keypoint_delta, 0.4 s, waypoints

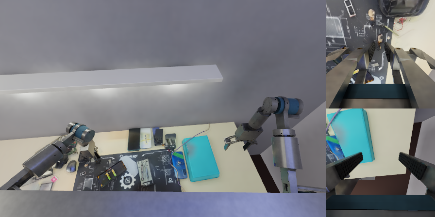R 389 766 357, 1 100 -1, 100 -1 0, 92. L -385 943 363, 0 100 -1, -16 1 99, 26. Base. Camera 958, 1 77 64, 100 -2 0

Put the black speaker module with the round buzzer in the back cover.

R500500500 L500499499500500496498500504
